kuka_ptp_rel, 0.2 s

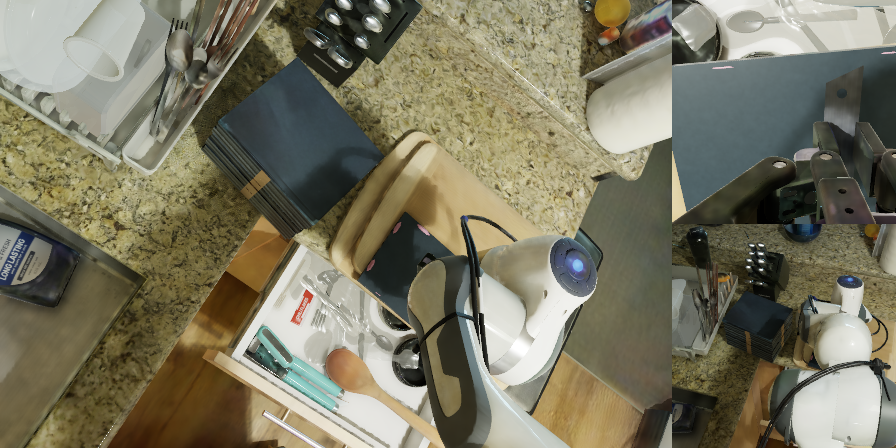R joints -15 13 -12 -119 2 132 11, 514 -263 110, -2 -2 -100, 65 76 -2, 17. Camera 425 240 1000, 19 -35 -92, 3 -93 36

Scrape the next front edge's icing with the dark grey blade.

PTP_REL {A1 0.18, A2 -0.01, A3 -0.24, A4 0.10, A5 0.25, A6 -0.11, A7 -0.07}
GRIP(0.0)
